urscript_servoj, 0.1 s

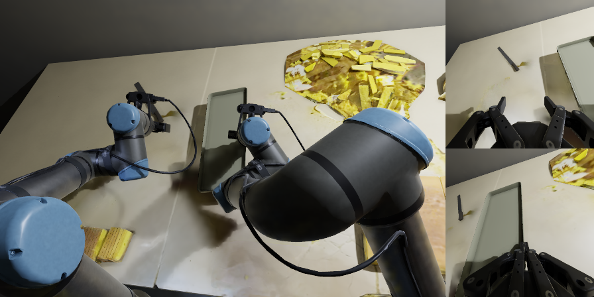R joints -48 -123 -108 -3 82 39, 645 32 75, 55 27 -79, 8 -96 -27, 4. L joints -80 -98 -122 -15 101 13, 601 338 191, 55 27 -79, 8 -96 -27, 87. Camera 0 -199 937, 54 28 -79, 16 -96 -23
servoj([-0.8299, -2.1417, -1.8900, -0.0485, 1.4268, 0.6848]) # right
rq_move(242) # right
servoj([-1.4007, -1.7053, -2.1222, -0.2635, 1.7706, 0.2238]) # left
rq_move(1) # left

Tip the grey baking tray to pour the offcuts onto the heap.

servoj([-0.8146, -2.2132, -1.9058, 0.0380, 1.4173, 0.6929]) # right
rq_move(255) # right
rq_move(0) # left
